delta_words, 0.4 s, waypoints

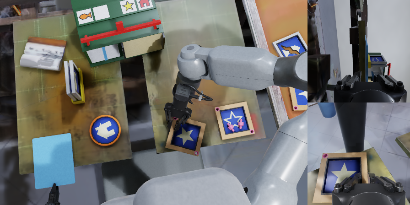R 66 1138 176, -15 82 -55, -96 0 26, 18. L -342 1154 -17, 7 -1 100, 1 -100 -1, 28. Camera 1153, 0 97 24, 100 0 0

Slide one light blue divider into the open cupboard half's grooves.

R right 0 tipaway 0 open 13 L right 2 away 6 tipaway 0 close 1
